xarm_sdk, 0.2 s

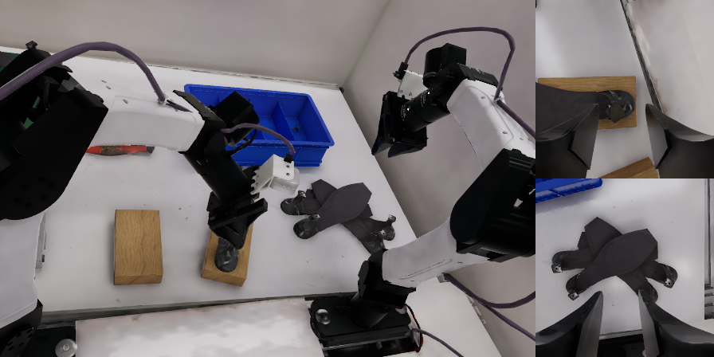R 269 -380 204, 48 -8 -87, -17 -99 -1, 36. L 130 -59 124, -36 -65 -67, -93 34 17, 46. Camera -267 192 715, 61 -39 -69, -25 -92 30
right.set_servo_cartesian([269.4, -380.0, 204.4, -179.6, -29.0, -9.8])
right.set_gripper_position(346)
left.set_servo_cartesian([130.3, -58.6, 124.1, 166.0, -46.6, -99.8])
left.set_gripper_position(451)

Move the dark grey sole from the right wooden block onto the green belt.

right.set_servo_cartesian([269.2, -379.9, 204.7, -179.6, -29.0, -9.8])
right.set_gripper_position(352)
left.set_servo_cartesian([130.4, -58.8, 102.9, 166.3, -46.2, -99.5])
left.set_gripper_position(450)
